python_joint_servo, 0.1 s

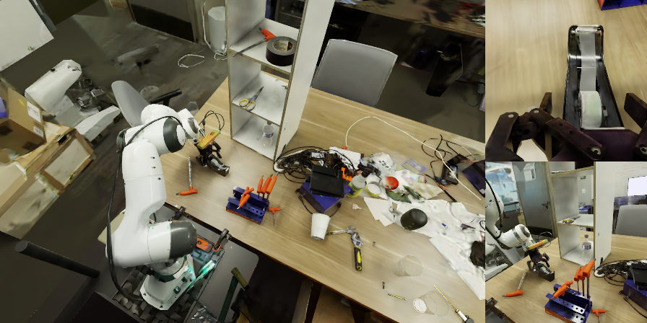R joints 40 59 -13 -89 -20 119 -38, 545 173 47, -10 -63 -77, -99 14 1, 83. Camera -58 -324 1236, 48 26 -83, 49 -87 1
arm.servo_j([0.698, 1.024, -0.229, -1.545, -0.356, 2.075, -0.656])
arm.gripper.move(0.083)

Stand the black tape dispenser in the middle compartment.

arm.servo_j([0.688, 1.023, -0.227, -1.571, -0.355, 2.131, -0.649])
